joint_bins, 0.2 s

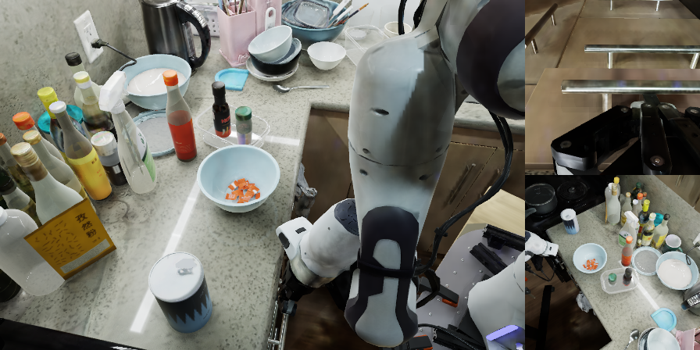R joints 26 35 7 -155 8 209 -5, 362 223 -88, 26 15 -95, -50 87 0, 0. Camera 178 492 666, 44 -50 -74, -75 -66 0

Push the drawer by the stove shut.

128 127 128 128 128 128 128 1
